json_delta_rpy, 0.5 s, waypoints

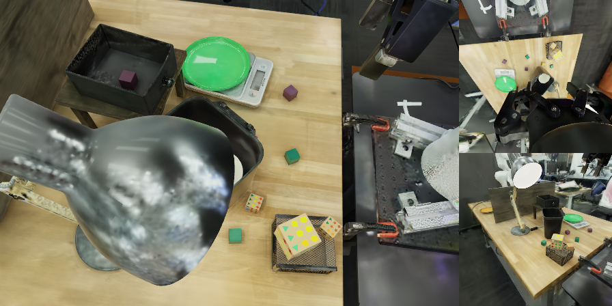R 309 29 396, 21 13 -97, 10 98 15, 88. Camera 439 331 691, 4 -44 -90, -99 -13 2

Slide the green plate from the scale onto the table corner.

{"arm": {"position": {"x": 24.4, "y": -23.3, "z": -42.3}, "rotation": {"roll": -5.2, "pitch": 0.4, "yaw": 4.8}, "grip": 0.87}}
